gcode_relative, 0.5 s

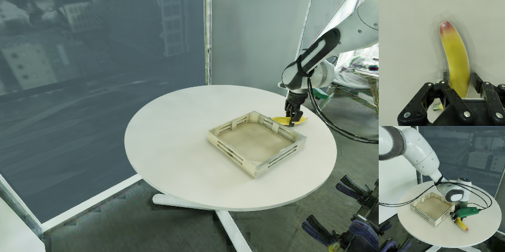R 603 -317 15, 0 0 -100, -77 64 1, 52. Camera 231 554 563, 68 -48 -56, -60 -80 -4

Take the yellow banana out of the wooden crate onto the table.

G91 G1 X-0.3 Y0.0 Z15.3 A-0.1 B-0.2 C0.0 S88.2
